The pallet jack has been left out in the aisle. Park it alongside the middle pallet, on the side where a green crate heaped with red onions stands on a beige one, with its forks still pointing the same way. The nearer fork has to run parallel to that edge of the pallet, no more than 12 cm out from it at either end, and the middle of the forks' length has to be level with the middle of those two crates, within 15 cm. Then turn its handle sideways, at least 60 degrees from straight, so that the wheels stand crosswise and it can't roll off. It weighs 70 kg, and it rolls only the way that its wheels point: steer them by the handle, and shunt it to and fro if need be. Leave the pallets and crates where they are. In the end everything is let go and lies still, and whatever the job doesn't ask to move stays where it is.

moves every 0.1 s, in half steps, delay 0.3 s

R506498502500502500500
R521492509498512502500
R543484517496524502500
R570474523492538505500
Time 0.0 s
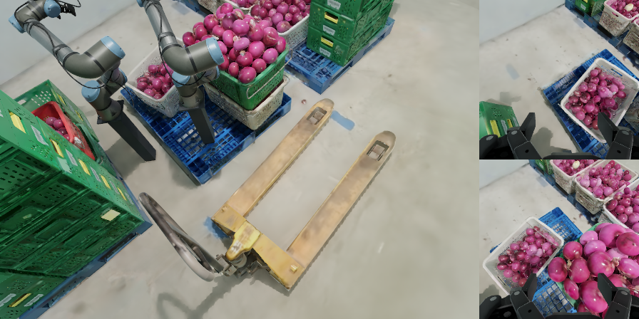C563 R384743629493587548600503509088 L221742615495587550599500511087

R596468527492548505500
R622462529490560507500
R644462528491568509500
R670462522489578511500
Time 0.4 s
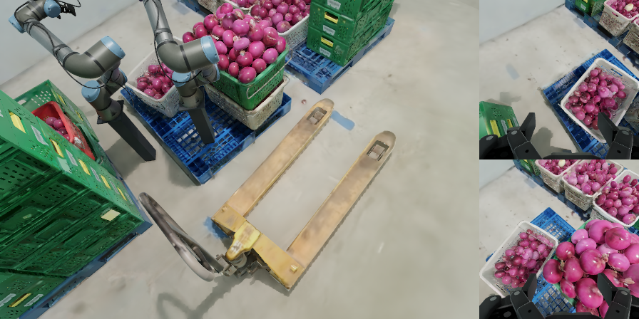C563 R393739632499589546600504493088 L221742615495587550599500511087

R691464508489584511500
R710466493489590511500
R727472472491592511500
R739480449493596513500
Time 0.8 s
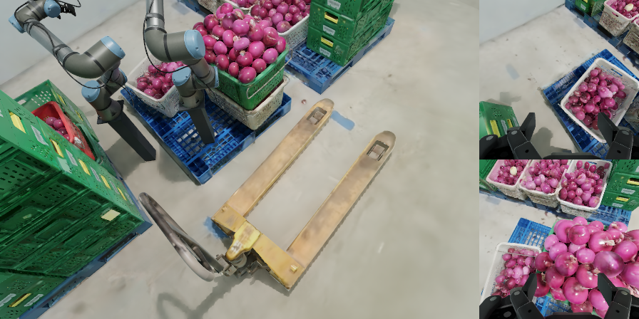C563 R420732637513592537586508450088 L221742615495587550599500511087

R745488422493598513500
R745494394493598513500
R737502369493596513500
R726510345495594510500
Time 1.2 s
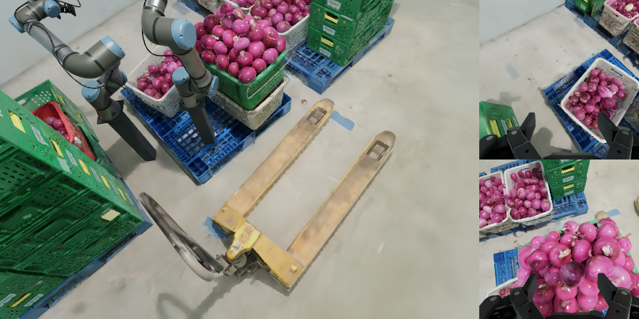C563 R456728633523595523550509414088 L221742615495587550599500511087

R706516329495590510500
R683522316497584508500
R657524312497576508500
R629526318497568508500
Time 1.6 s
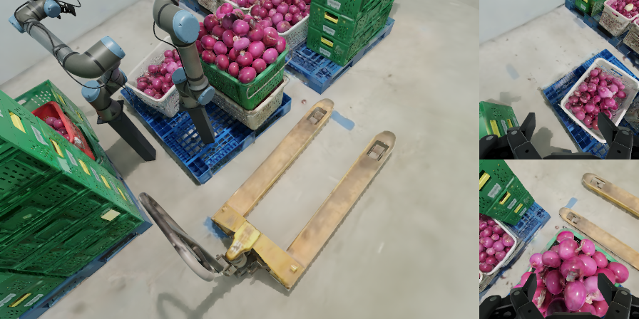C563 R504728606523597502483506402088 L221742615495587550599500511087

R602524334496558506500
R576522358498548506500
R550518392498536504500
R529512434500522502500
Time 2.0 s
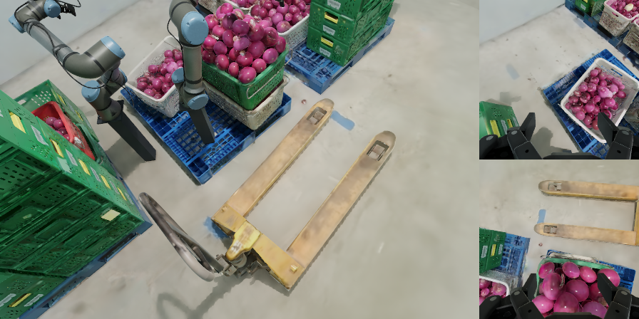C563 R532732573516598490440502420088 L221742615495587550599500511087

R512506473500510500500
R505502492
hold
hold
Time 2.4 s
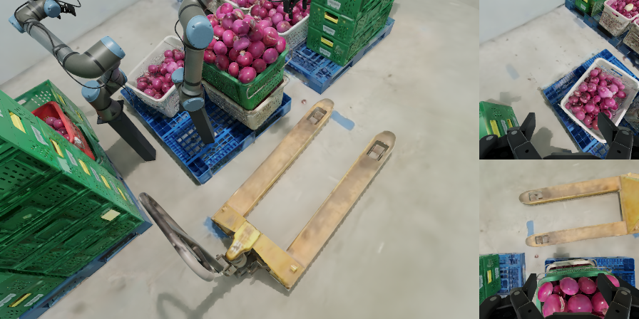C563 R541735555511599487424500435088 L221742615495587550599500511087

hold
R503504492
R510510469496502496500
R521520432493506492500
R528532394489510489500
R530540356487512485500
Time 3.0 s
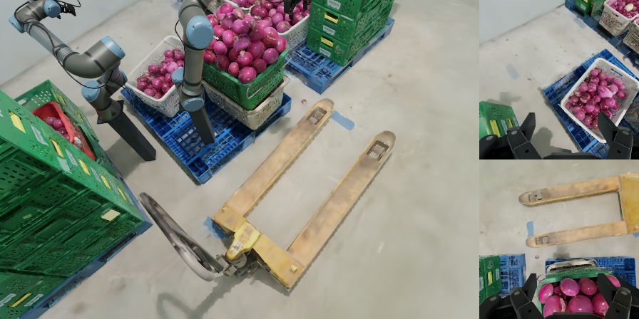C563 R541736554511598487424500435088 L221742615495587550599500511087

R524548326483516483500
R509554295479518481500
R492560274477522482500
R464566254472524480500
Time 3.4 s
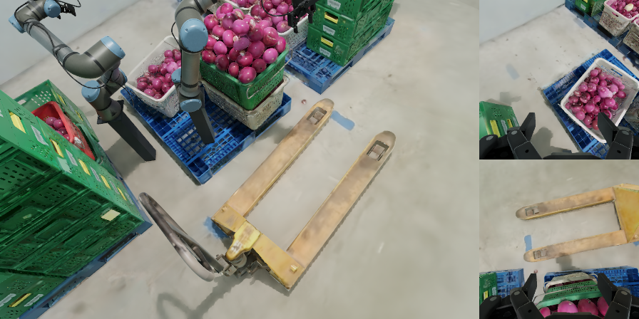C563 R547742534517596479420501440088 L221742615495587550599500511087

R436566246471528482500
R403566242467528484500
R372566249467530486500
R340564261465532488500
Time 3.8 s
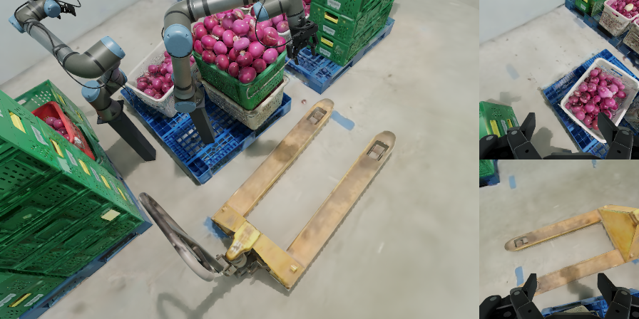C563 R544754492524589461412503452088 L221742615495587550599500511087

R316560281467534490500
R298554308467534492500
R288548337470532496500
R286542367472530498500
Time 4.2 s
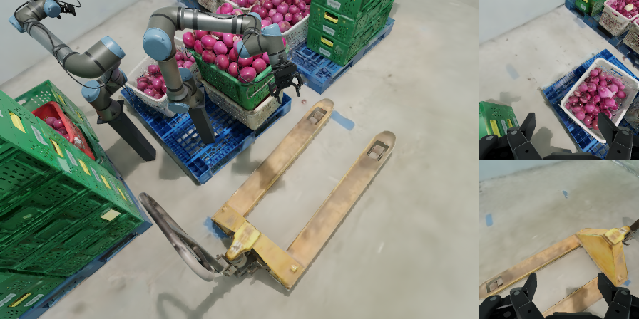C563 R520766447522576439405502469088 L221742615495587550599500511087

R296534396474528500500
R314528423478524500500
R344522447482522501500
R379516467488516501500
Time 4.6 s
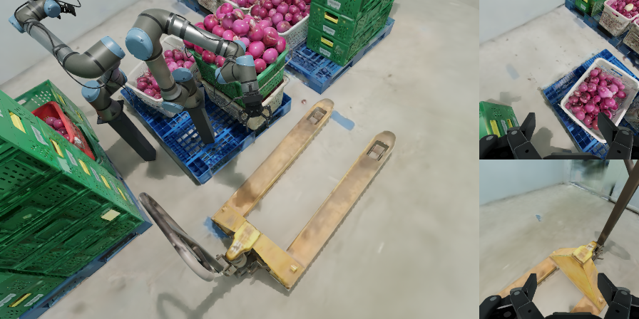C563 R482775417509563423401501489088 L221742615495587550599500511087

R427508483492510501500
R467502492
R492500499
hold
